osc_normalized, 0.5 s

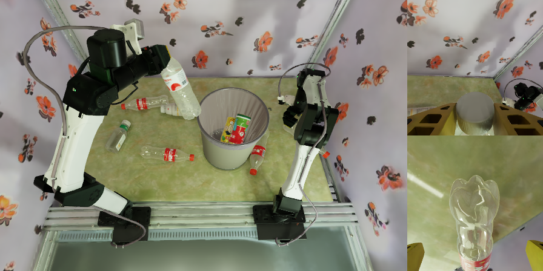R 401 -439 96, -13 -12 -98, 65 -76 1, 90. L 332 108 527, 83 -48 -27, -33 -82 47, 29. Camera -180 -1 942, 51 -1 -86, -2 -100 0

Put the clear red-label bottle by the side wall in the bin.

[0.004, 0.000, 0.002, 0.004, -0.002, 0.002, -0.93, 0.014, -0.079, 0.015, -0.024, -0.009, -0.040, 0.48]
